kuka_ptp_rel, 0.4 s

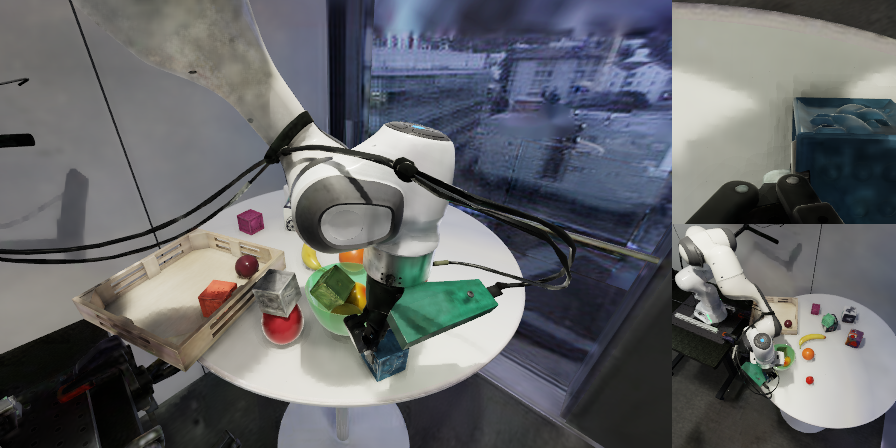R joints -15 28 -11 -119 11 145 -102, 523 -250 31, -1 1 -100, -94 34 2, 45. Camera 260 -417 429, 60 64 -48, 72 -69 -1

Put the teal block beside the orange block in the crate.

PTP_REL {A1 -0.42, A2 -0.09, A3 0.26, A4 0.18, A5 0.28, A6 -0.44, A7 -0.35}
GRIP(5.0)
